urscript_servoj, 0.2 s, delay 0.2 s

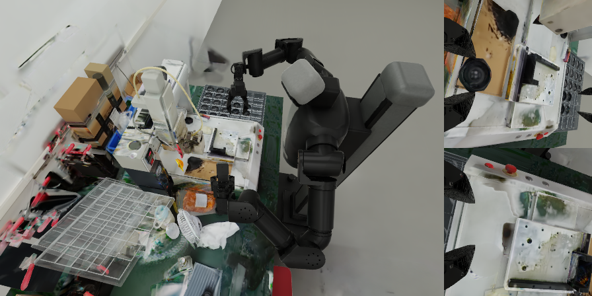R joints -36 -72 36 -131 -10 37 81, 343 -222 236, -7 37 -93, 98 20 0, 63. L joints 10 49 12 -136 11 47 -76, 350 192 240, 16 -73 -67, -98 -22 1, 51. Camera 259 670 1201, 11 -55 -83, -98 -19 0
servoj([-0.6308, -1.2649, 0.6369, -2.2878, -0.1753, 0.6540, 1.4121]) # right
rq_move(81) # right
servoj([0.1662, 0.8478, 0.2159, -2.3684, 0.1880, 0.8135, -1.3180]) # left
rq_move(113) # left

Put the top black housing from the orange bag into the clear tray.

servoj([-0.8754, -0.8954, 0.7539, -2.3918, -0.0383, 1.2447, 1.4791]) # right
servoj([-0.3214, 0.7751, -0.2973, -2.4376, 0.1688, 1.1218, -1.2156]) # left
rq_move(144) # left
